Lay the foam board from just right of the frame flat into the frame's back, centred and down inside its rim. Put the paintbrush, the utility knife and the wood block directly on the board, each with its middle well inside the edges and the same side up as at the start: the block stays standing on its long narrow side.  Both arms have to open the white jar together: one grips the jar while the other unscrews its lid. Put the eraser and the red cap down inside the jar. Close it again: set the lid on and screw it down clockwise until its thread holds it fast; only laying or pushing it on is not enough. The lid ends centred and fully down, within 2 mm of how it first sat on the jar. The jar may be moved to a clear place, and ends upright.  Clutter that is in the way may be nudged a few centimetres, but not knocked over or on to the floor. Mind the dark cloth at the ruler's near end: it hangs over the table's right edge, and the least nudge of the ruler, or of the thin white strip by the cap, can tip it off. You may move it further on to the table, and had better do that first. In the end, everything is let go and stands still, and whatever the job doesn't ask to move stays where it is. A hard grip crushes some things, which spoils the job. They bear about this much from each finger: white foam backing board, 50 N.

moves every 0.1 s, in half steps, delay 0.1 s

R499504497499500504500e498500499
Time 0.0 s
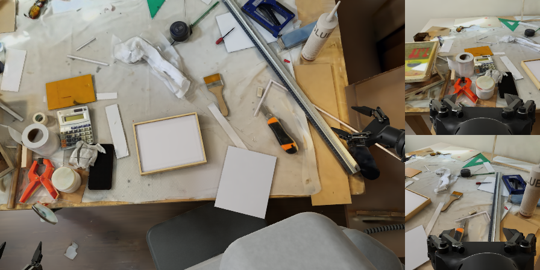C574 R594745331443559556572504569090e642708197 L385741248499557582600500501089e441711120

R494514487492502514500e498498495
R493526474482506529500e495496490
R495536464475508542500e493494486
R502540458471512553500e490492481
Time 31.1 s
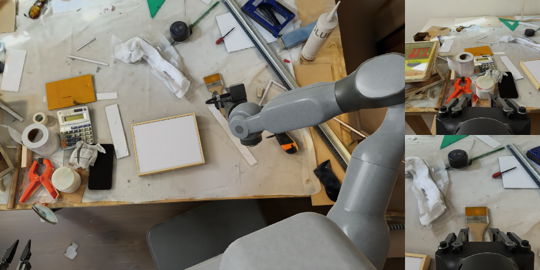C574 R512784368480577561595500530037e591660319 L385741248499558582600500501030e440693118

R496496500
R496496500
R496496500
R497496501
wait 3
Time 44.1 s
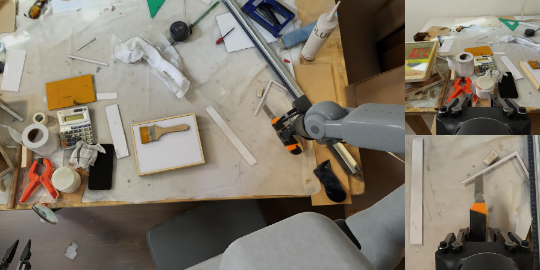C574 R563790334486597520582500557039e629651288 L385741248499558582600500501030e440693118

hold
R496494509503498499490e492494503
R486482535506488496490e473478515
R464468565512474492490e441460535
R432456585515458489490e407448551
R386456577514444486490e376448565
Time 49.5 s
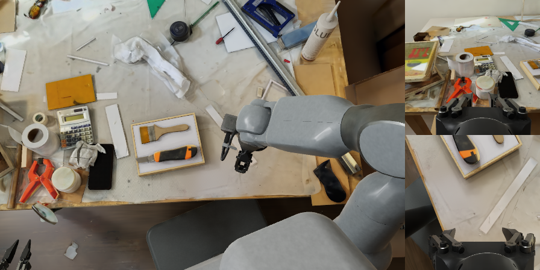C574 R528767308500600500530500595088e571614280 L385741248499558582600500501030e440693118

hold
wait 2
L494502504e493500502
L482510519501500498500e470500512
L463522539501498496500e441498524
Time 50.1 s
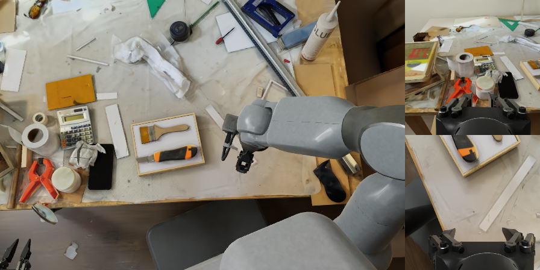C574 R529766308500600500531500595088e571614279 L385742249499557582600500501030e438693119

L449536559502498494500e416496540
L438552575500498494500e396496556
L433568588497496492500e386498576
L433580598494496493500e382498591
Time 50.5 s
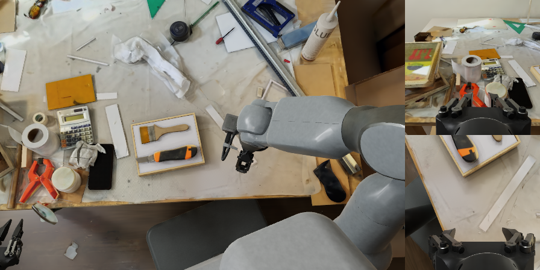C574 R529766308500600500531500595088e571614279 L374749263500556583600496502030e420693129

L436590604491494494500e387500606
L441598606490494498500e398502617
L451600603488494502500e411504622
L458596595488494504500e426504621
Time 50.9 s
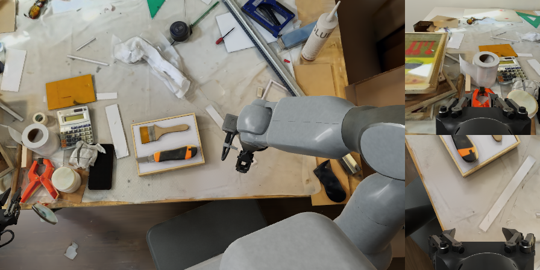C574 R529766308500600500531500595088e571614279 L362767287499560580600495506030e398693151

L467586584490496505500e443506613
L473572569490496505500e459508598
L479552552491496505500e473506573
L486528531496498505500e487500544
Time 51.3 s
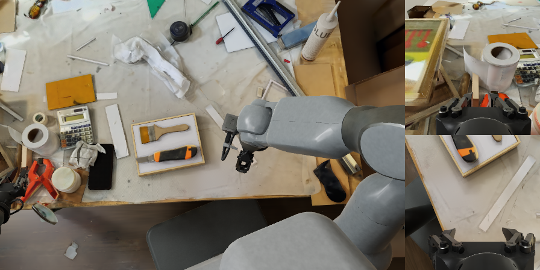C574 R529766308500600500531500595088e571614279 L357783304495566575600498509030e387694172

L490510509e495500517
L492504499
hold
hold
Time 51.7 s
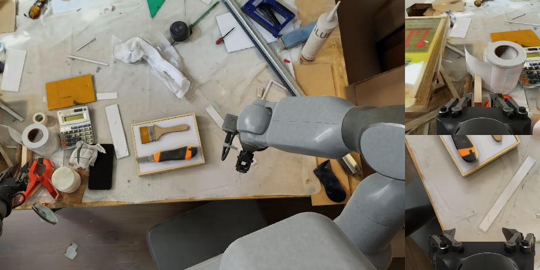C574 R529766308500600500531500595088e571614279 L356785306493567574600500509030e385694177

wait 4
L496506505
L491514507
L494524510
L496528509
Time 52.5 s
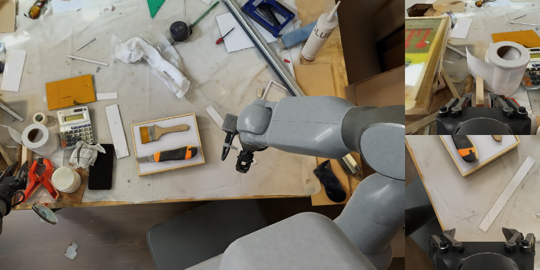C574 R529766308500600500531500595088e571614279 L355787308493566575600500509030e385695179

L499528513
L498518506
L498514499
L497512497e497490512
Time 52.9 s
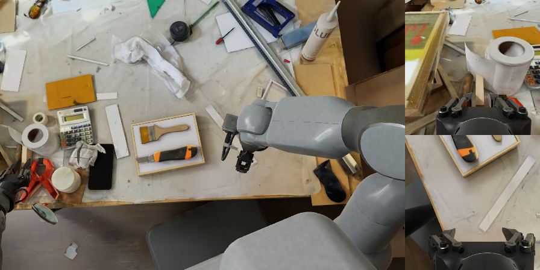C574 R529766308500600500531500595088e571614279 L355791310493566574600500509030e384695183

L501510498498500499469e498490510
L498502499499500502469
L498500499500500500482
L501500498500502500486
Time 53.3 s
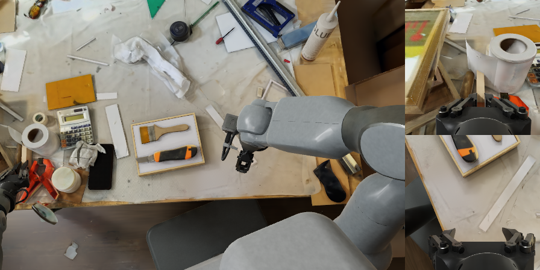C574 R529766308500600500531500595088e571614279 L354792310493567574600500509014e384694184

L501500498500500500485
L500500500500500500485
L502462477
L505426455
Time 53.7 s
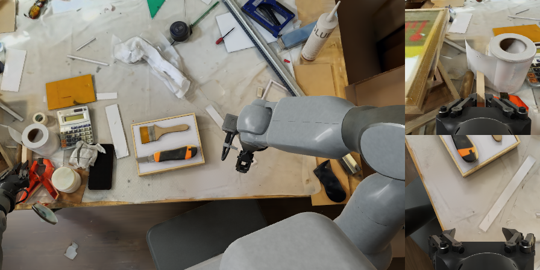C574 R529766308500600500531500595088e571614279 L355792309494567574600500509015e384694183

L502400467
L510396487
L506388500
L501388503
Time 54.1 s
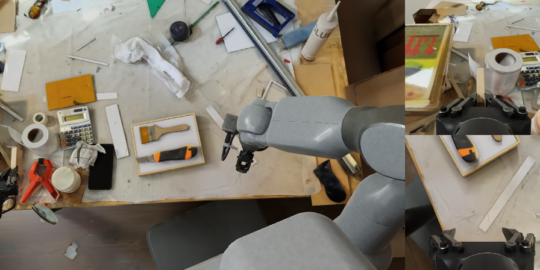C574 R529766308500600500531500595088e571614279 L355774302494568573600499509015e388694170

L502430507
L500474506
hold
hold
